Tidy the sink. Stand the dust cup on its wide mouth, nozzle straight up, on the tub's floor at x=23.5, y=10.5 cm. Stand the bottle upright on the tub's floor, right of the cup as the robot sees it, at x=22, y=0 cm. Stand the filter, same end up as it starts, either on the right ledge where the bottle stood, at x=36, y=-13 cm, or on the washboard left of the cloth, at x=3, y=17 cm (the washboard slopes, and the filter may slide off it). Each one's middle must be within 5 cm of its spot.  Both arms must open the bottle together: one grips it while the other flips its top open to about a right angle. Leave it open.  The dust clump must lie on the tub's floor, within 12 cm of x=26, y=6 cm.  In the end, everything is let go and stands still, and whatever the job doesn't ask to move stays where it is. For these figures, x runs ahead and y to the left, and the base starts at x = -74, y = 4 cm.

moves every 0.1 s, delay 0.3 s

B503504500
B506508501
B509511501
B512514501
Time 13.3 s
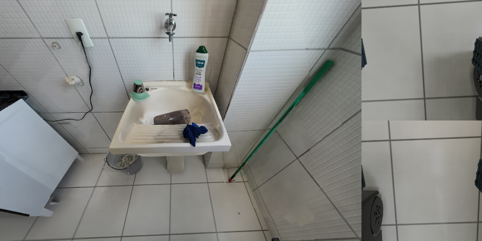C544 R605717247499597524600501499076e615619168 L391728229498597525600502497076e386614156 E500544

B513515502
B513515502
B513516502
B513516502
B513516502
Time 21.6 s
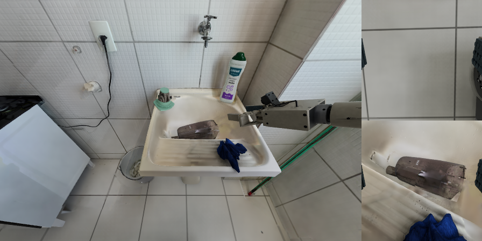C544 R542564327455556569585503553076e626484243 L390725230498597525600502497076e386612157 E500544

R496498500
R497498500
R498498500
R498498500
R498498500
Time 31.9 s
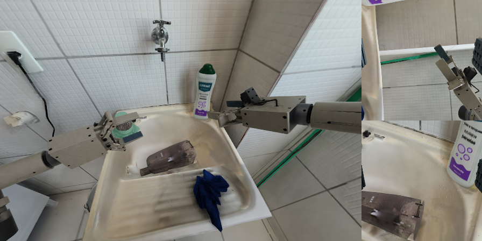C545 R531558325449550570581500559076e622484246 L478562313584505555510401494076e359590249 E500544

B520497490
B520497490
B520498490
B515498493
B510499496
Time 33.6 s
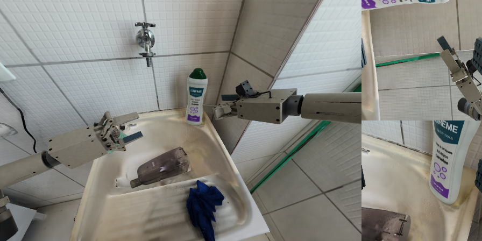C543 R524558330444546569578501563076e619489250 L474564313583505555510401494076e355593248 E500544

R510506528502500500500e506518513
R508505517e503510508
R503502507e501503502
hold
hold
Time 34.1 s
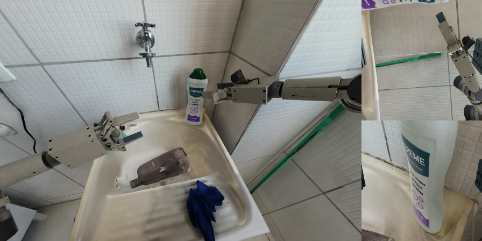C543 R524557347439541568574500567076e624501260 L474564313583505555510401494076e355593248 E500544

hold
hold
R497503504
R493505507
R491506508
R491507509
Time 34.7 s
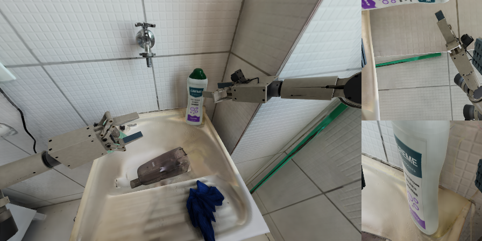C543 R525558349439541568574500567076e623502261 L474564313583505555510401494076e355593248 E500544

R495505505
R496504504
R494504507
R493505507
R494505506
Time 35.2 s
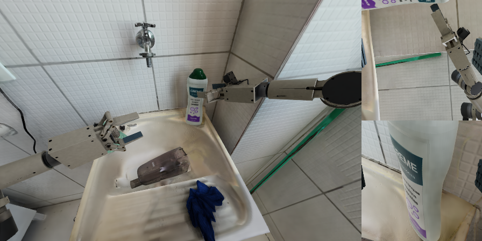C543 R521560353439541568574500567076e620505265 L474564313583505555510401494076e355593248 E500544

R495504505
R496502503
R497502503
R496503504
R496503504
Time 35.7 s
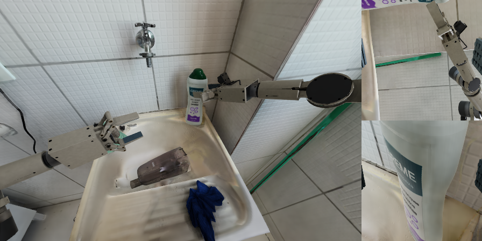C543 R518563356439541568574500567076e617508267 L474564313583505555510401494076e355593248 E500544

R497502504
R497502503
R497502503
R497502503
R498501501
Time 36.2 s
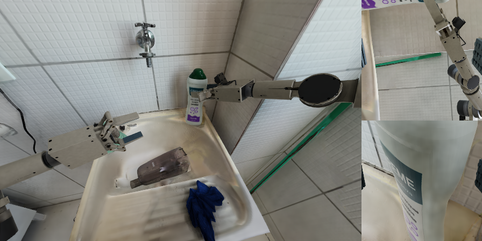C543 R516564358439541568574500567076e615510269 L474564313583505555510401494076e355593248 E500544

R499501501
R498501502
R498501502
R498501502
R498502502
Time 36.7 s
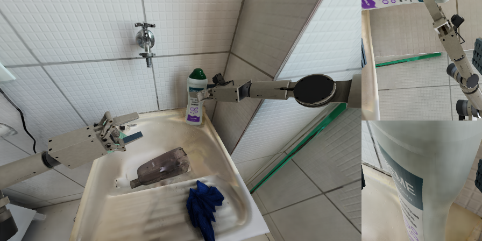C543 R515564359439541568574500567076e614511269 L474564313583505555510401494076e355593248 E500544

R499501501
R499501501
R498501502
R498501502
R499501501
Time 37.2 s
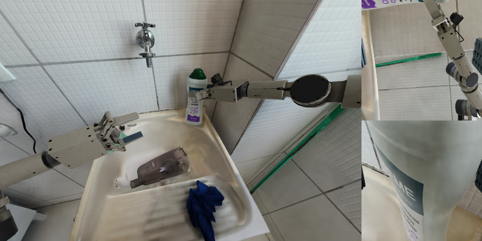C543 R514565360439541568574501567076e613512270 L474564313583505555510401494076e355593248 E500544

R499501501
R498501502
R498501502
hold
R500500500500500500460 L500500500500500500473
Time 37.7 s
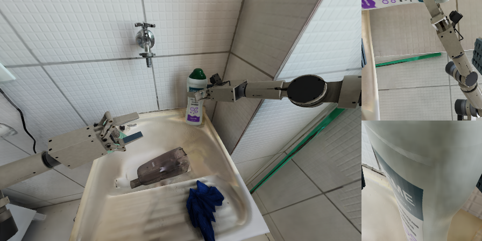C543 R514566361439541568574500567076e612513271 L474564313583505555510401494076e355593248 E500544

R500500500500500500460 L500500500500500500473
R500500500500500500460 L500500500500500500480
R500500500500500500460
R500500500500500500460
R500501500500500500461
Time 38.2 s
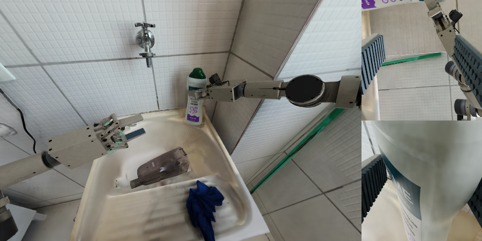C543 R513566361439541568574501567050e612513271 L474564313583505555510401494053e355593248 E500544

R500501500500500500461
R501500500500506500490
R501500501500512500490
R500500500501507499464
R498499499501501499465
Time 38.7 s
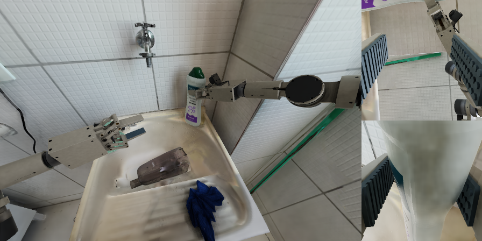C543 R513566361440541569576501565038e611513271 L474564313583505555510401494049e355593248 E500544

R500500500500500500466
R500500500500500500466
hold
hold
hold
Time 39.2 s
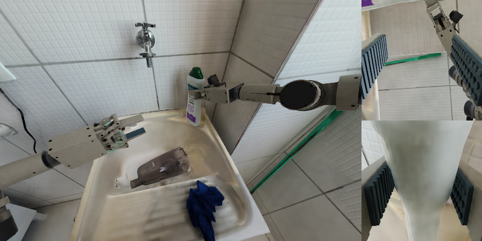C543 R513566361446541574581500559035e603506267 L474564313583505555510401494049e355592249 E500544

hold
L504501502501500502500e503498504
L514505508504500507500e511491516
L528508516509500513500e521482529
L539508523514499520500e532471539
L543505528519499526500e540459543
L543499532524498530500e546448542
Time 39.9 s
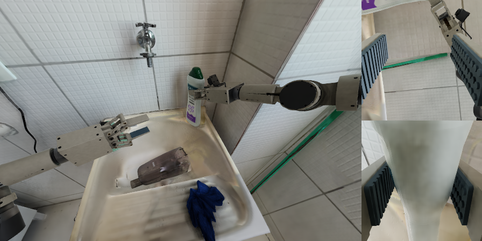C543 R513566361446541574581500559035e602506267 L478566316583509556518402489049e359588254 E500544

L538489536528495531500e549440535
L530477538532493532500e551435526
L522463538534491532500e550435515
L515452533534490528500e546440506
L510449524530491522500e537450498
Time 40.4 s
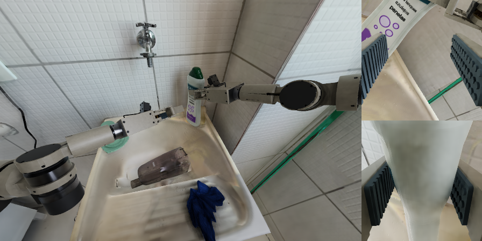C543 R514566361447541574581500559035e602506266 L499566334568524569566439456049e382564273 E500544

L505454516524492517500e529462495
L503471507514495510500e516479496
L502490502505499503500e505493498
hold
hold
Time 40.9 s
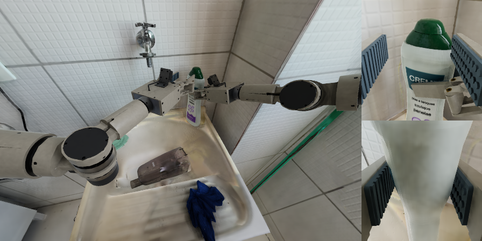C543 R514566361447541574581500559035e602506266 L504543348547506588588498453049e402538275 E500544

hold
hold
L503500504500500500460
L506500507500500500460
L506501508500500501464
L507501508500500501482
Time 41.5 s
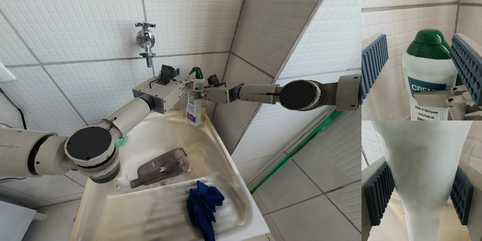C543 R513566361447541574581500559035e602506266 L505542349547505588588501453043e404536275 E500544

L507500508
L507501508
L507501508
L507501508
L506500507
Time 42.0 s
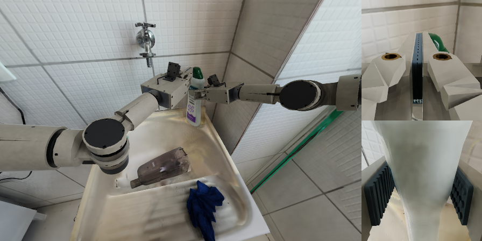C543 R513566361447541574581500559035e602506266 L509542353547505588588502453000e408536274 E500544

L506500507
L504496505
L503493503
L504492504
L505492505
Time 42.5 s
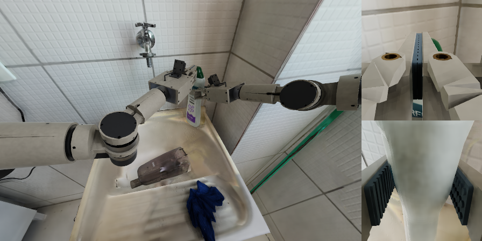C543 R514566362447540574581500558035e602506266 L512541358546505588588502453000e412537274 E500544

L506494506
L506496507
L506498507
L506500507
L507502508
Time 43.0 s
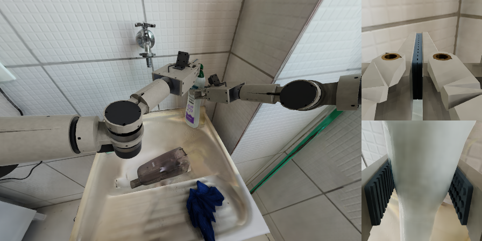C543 R514566362447540574581500558034e602506266 L515537360547505588588501453000e415535272 E500544

L507503509
L506502508
L506500506
L501495501
L497491496
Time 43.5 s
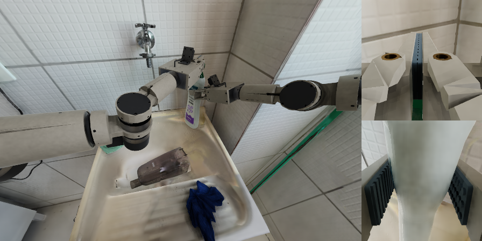C543 R514566362447541574581500558034e602506267 L518536364547504588588502453000e420535271 E500544

L496491496
L495494494
L493497492
L493498493
L494498494e491491501
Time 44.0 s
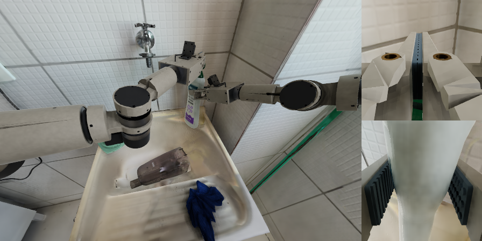C543 R514566362447541574581500559034e602506266 L518533364547505588588502453000e420533270 E500544

L495498494e492491500
L495497495
L497498496
L496496495500501500540
L493493493500501500540
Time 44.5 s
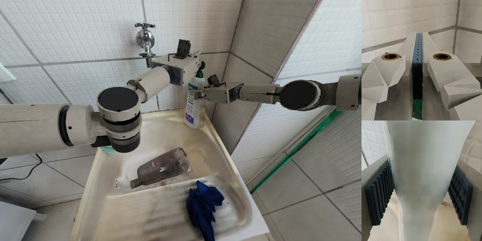C543 R514566361447541574581500559034e602506266 L514531360547505588588502453000e415529271 E500544

L492492492500500500540
L494492492500500500540
L495493494500500501535
L497497498500500501522
L500499500500500500508
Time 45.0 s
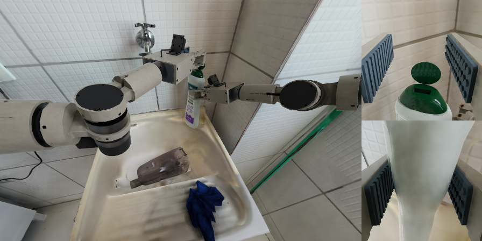C543 R514566361447541574581500559034e602506266 L511528356547505588588501453047e411526271 E500544

hold
hold
hold
hold
L499502499499499499500e502500500
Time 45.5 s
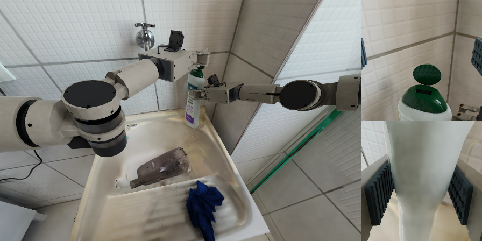C543 R514566361447541574581500559034e602506267 L510526355547505588588502453075e410524271 E500544

L497506494496495497500e506498498
L495513487491492494500e513496496
L493521479488489493500e516495494
L490528473487487495500e520495492
L487533468487486498500e521495491
L483533465488486500500e520496491
L482530466490488501500e516496492
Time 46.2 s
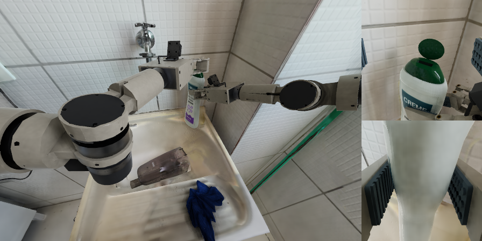C543 R514566361447541574581500559034e602506267 L507532350536513592593490465075e415523269 E500544

L484524472493491502500e513497493
L491514483496495502500e508499496
L497505494e504500498
hold
hold
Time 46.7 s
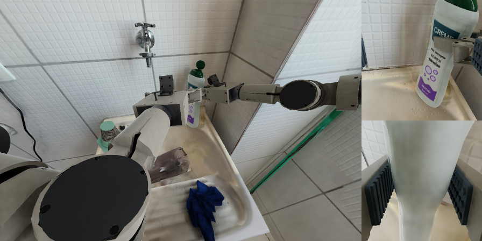C543 R514566361447541574581500559034e602505267 L497549332512533594599486493075e424520265 E500544

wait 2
L491506503499497500500e499502501
L465520509496488502500e497507504
L435537513494479504500e494512508
L415547509493473505500e490517511
L404548500492470508500e489520512
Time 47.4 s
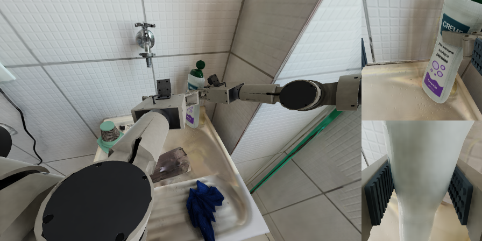C543 R514566361447541574581500559034e602505267 L492552332505535593599487499075e424521265 E500544

L403544490492469510500e489521511
L415534483494473511500e491520509
L435522482496480510500e492516507
L463513488498488506500e495510504
L488505496499496502500e499504501
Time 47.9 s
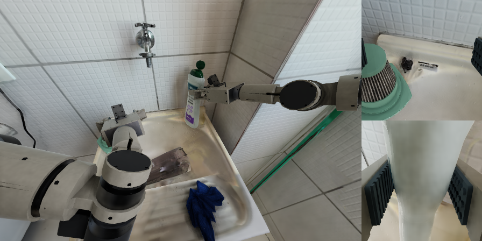C543 R514566361447541574581500559034e602505267 L448573333457544579588501547075e420530270 E500544

L498501499
hold
hold
hold
L500505504
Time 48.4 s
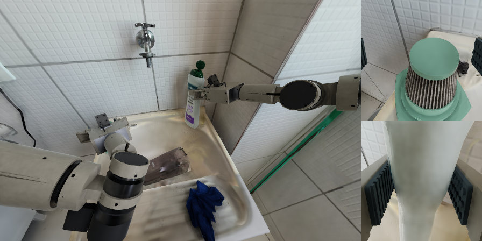C543 R514566361447541574581500559034e602505267 L430580328438541567576512564075e418534272 E500544

L499509508499500501500
L499510508
L498511506
L496512505
L496511504
L496511504
L495512504
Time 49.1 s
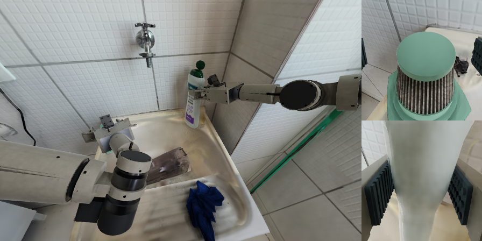C543 R514566361447541574581500559034e602505266 L429584331438541566576513564075e418537272 E500544

L496510503
L497510503
L496510504
L496509503
L497507502
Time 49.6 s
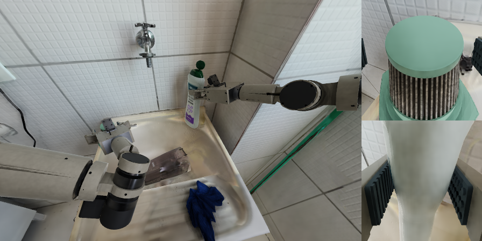C543 R514566361447541574581500559034e602505266 L427589333438541566576513563075e416540273 E500544

L499503501499500500460
L500501500499500500460
L500501500500500500460
L500501500500500500460
L500500500500500500460
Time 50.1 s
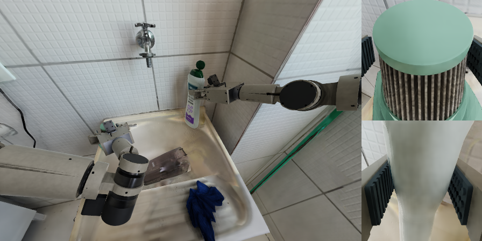C543 R514566361447541574581500559034e602505266 L426593335437542566576514564062e415542273 E500544

L500500500500500500460
R500496499 L500495499
R500491499 L501489499
R501489499 L501486499
R501490499 L500486498
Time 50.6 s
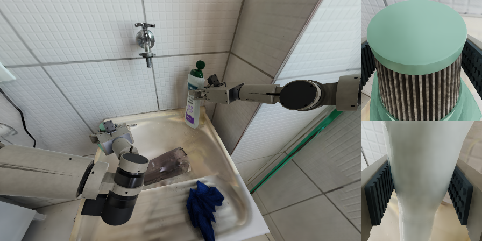C543 R514566361447541574581500559034e602505266 L426593335437542566576514564057e415541273 E500544

R500490499 L500486498
R500489498 L501487499
R500493499 L501492499
R500498500 L500497500
hold
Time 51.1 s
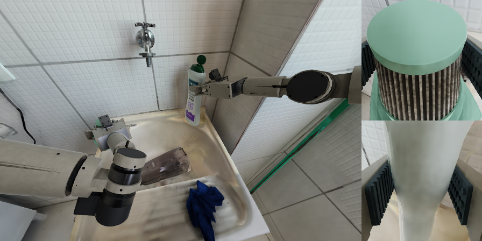C543 R514561360447541574581499559034e603502264 L426586333437542566576514564057e415538273 E500544

hold
R501499498e502499499
R504499490499499500490e508495496
R509499478499497499490e516490492
R511497468500495498490e522486487
R512495460500494499490e526484484
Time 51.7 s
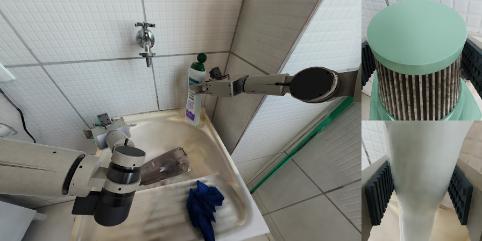C543 R514560359446541574581500559034e604501263 L426585333437542566576514564057e415536273 E500544

R511493453500493500490e529483480
R509490448500493500490e529484478
R507488445500493501490e529486477
R504488445500492501490e527488477
R503488452500493502490e523491480
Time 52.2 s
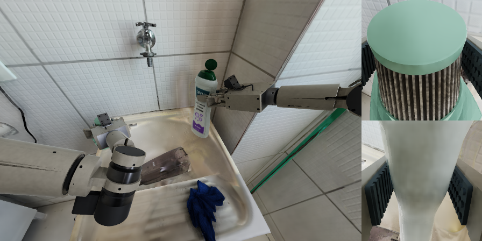C543 R519558337439543567574499568034e616493255 L426585333437542566576514563057e415536273 E500544

R501489463501495502490e517494484
R501493479e509497491
R501497493e504499496
hold
hold
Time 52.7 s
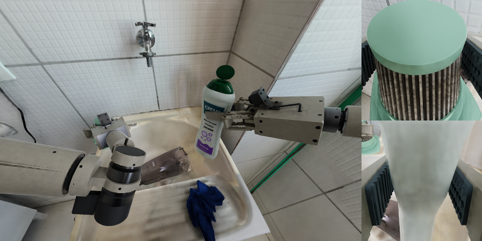C545 R520553311430541559565500576034e628488244 L425585331437542566576514564057e414536271 E500544

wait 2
L506501503499502499490e502500499
L522504511497508497490e503499499
L541505520496515495490e504497498
L556503525495521495490e504496498
L567498525496525495490e504495498
